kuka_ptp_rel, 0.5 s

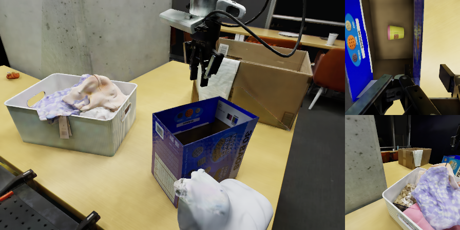R joints -15 38 1 -68 -1 106 11, 715 -187 306, 0 1 -100, 42 91 0, 46. Camera 167 -445 558, 72 44 -53, 55 -83 5

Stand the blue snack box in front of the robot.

PTP_REL {A1 -0.01, A2 1.23, A3 0.42, A4 -5.84, A5 -0.29, A6 6.79, A7 -0.48}
